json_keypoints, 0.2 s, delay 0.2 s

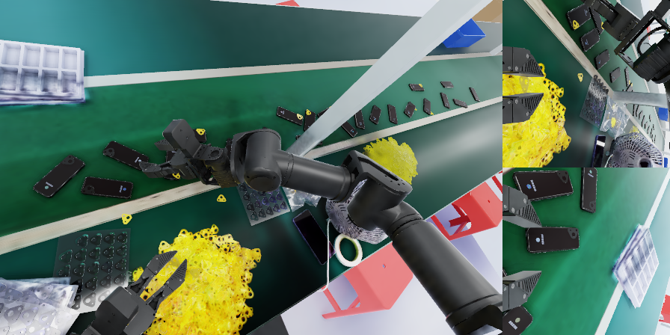R 603 83 42, 54 48 -69, 66 -75 1, 64. L 316 106 75, 39 -77 -51, -88 -47 3, 24. Camera 297 162 691, 26 -46 -85, -38 -86 34
{"right": {"points": [538.0, 25.7, 124.9, 575.3, 114.4, 41.7, 631.3, 51.3, 42.3]}, "left": {"points": [269.0, 197.9, 136.4, 296.8, 95.5, 76.2, 335.4, 116.3, 74.7]}}

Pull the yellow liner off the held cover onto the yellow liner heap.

{"right": {"points": [530.5, 23.6, 128.2, 573.0, 107.3, 42.3, 623.6, 39.4, 42.9]}, "left": {"points": [246.4, 188.9, 134.4, 277.6, 89.9, 71.3, 309.8, 107.3, 70.6]}}
